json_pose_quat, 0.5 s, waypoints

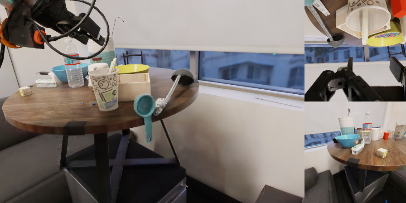R 422 -157 203, 83 5 -55, -3 100 4, 61. Camera 71 -611 233, 74 57 -36, 59 -80 -5
{"arm": {"position": [0.422, -0.157, 0.203], "rotation": [0.471, -0.006, 0.882, 0.024], "gripper": 0.061}}

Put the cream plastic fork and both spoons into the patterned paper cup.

{"done": true}
